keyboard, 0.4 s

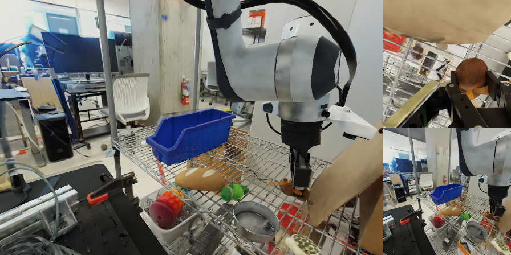R 256 273 360, 16 99 -4, -38 2 -93, 40. Camera 352, 1 35 94, 100 -4 0

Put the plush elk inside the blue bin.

> a6 r25 w3 x40
